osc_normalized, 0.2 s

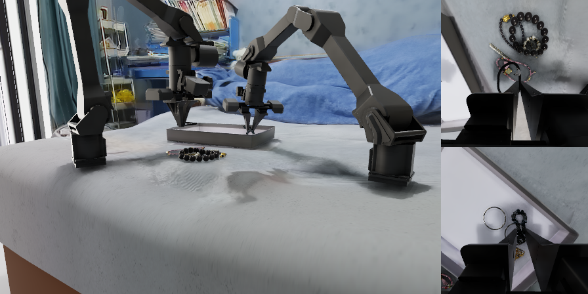R 407 -1 41, 20 15 -97, 40 -91 -6, 11. L 181 153 81, 0 1 -100, -89 46 1, 1. Camera -605 -127 172, 96 21 -19, 22 -98 -1

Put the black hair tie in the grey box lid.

[0.002, 0.002, 0.002, 0.006, -0.003, -0.005, 0.16, 0.003, -0.006, 0.010, 0.000, 0.000, 0.000, 1.00]
